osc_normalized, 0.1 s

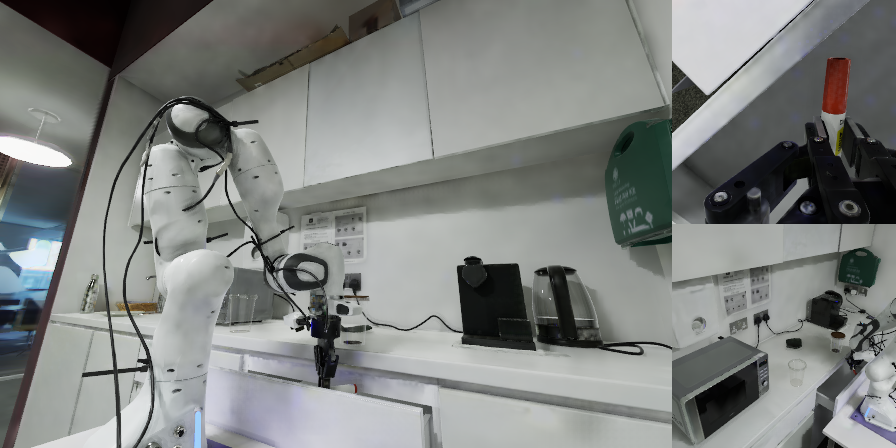R 239 -202 322, 0 1 -100, 65 76 0, 17. Camera -365 -583 530, 83 49 26, 50 -86 2

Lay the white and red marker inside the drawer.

[0.001, 0.002, -0.048, 0.001, 0.000, 0.030, 1.00]
